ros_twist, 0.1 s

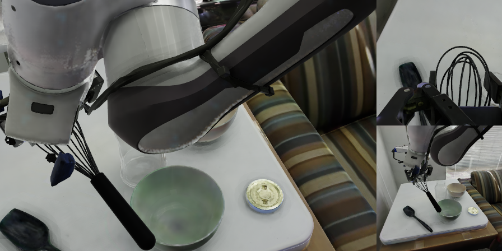R 752 245 202, 43 -10 -90, -18 -98 2, 65. Camera 329 478 683, 41 -54 -74, -80 -61 0

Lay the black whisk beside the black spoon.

twist: {linear: {x: 0.004, y: 0.032, z: -0.120}, angular: {x: 0.18, y: 0.31, z: 0.19}}
gripper: {position: 0.024}
